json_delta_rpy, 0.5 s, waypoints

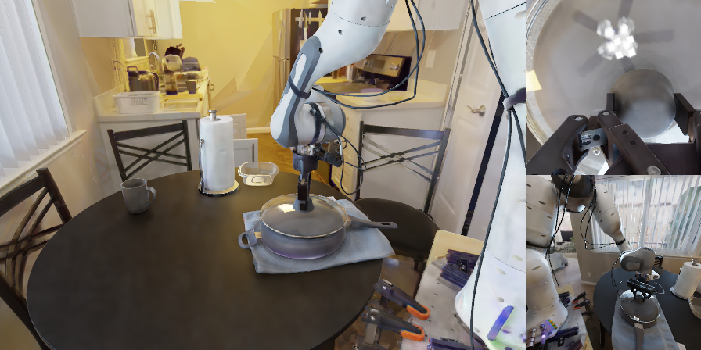R 490 -173 117, -1 -1 -100, -38 92 0, 55. Camera 109 572 568, 54 -75 -39, -82 -58 -2

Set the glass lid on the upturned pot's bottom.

{"arm": {"position": {"x": -2.1, "y": 2.5, "z": 7.8}, "rotation": {"roll": 0.6, "pitch": -0.2, "yaw": -0.6}, "grip": 0.17}}
